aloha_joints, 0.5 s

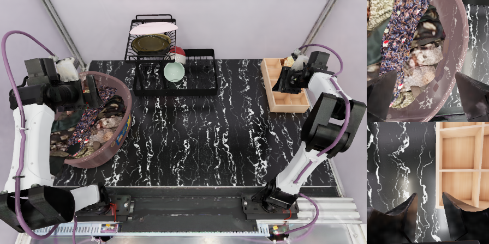R joints -21 110 83 -27 -24 -8, 455 -411 122, 66 19 -73, 0 -97 -24, 39. L joints 12 70 76 -56 14 3, 295 331 259, 66 -11 -74, 1 -99 15, 87. Camera -138 0 855, 51 1 -86, -1 -100 -1
[0.205, 1.227, 1.326, -0.974, 0.243, 0.059, 1.00, -0.374, 1.912, 1.451, -0.474, -0.419, -0.139, 0.44]

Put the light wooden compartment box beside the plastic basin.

[0.205, 1.227, 1.326, -0.974, 0.243, 0.059, 1.00, -0.402, 2.240, 1.836, -0.434, -0.280, -0.270, 0.43]
